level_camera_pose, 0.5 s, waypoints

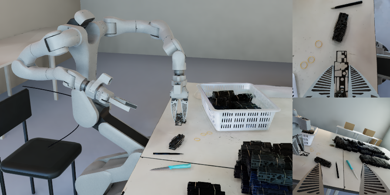R -71 612 1531, 89 34 -31, -22 -29 -93, 119. L 182 754 1724, 2 98 -22, -98 6 20, 41. Camera 824, 0 34 94, 100 0 0
R482653633589534469478471407119 L545688681502598478402506520041

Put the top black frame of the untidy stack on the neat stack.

L539690646501597476411512545031
